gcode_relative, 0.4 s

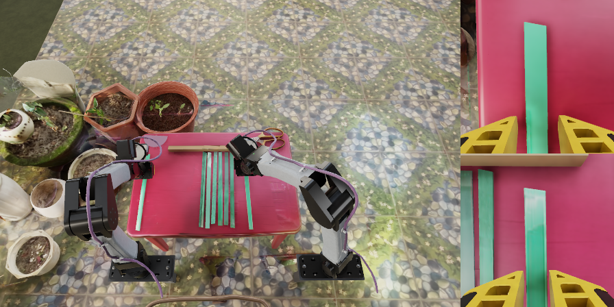R 349 -43 46, 37 6 -93, 4 -100 -5, 14. L 359 350 13, 43 0 -90, 1 -100 1, 26. Camera -92 9 995, 47 1 -88, -1 -100 -1

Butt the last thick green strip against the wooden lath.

T1 G91 G1 X2.5 Y18.0 Z-16.5 A0.3 B-0.1 C0.0 S0.0
T2 G91 G1 X-0.2 Y0.0 Z-1.5 A0.0 B0.0 C0.0 S25.4
